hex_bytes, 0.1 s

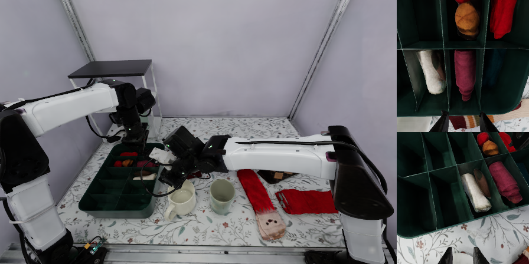R -124 448 300, -67 72 18, 27 1 96, 21. L -228 427 414, -1 100 4, 1 -4 100, 31. Camera 580, -1 64 77, 100 1 0

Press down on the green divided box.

80080080080E7FD7FACA2800800800800800800AC2
